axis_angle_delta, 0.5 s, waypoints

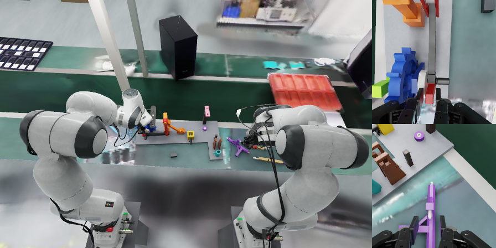R 443 -350 100, 31 39 -87, 80 -60 2, 36. L 471 258 124, 3 -2 -100, -100 -8 -3, 22. Camera -132 6 1185, 53 0 -85, 4 -100 2

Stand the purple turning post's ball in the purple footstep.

right position: 1.6 2.2 -4.7; gripper: 3.5
left position: 0.1 -0.6 5.1; rotation: 0.05 0.11 -0.99 2.0; gripper: 4.6
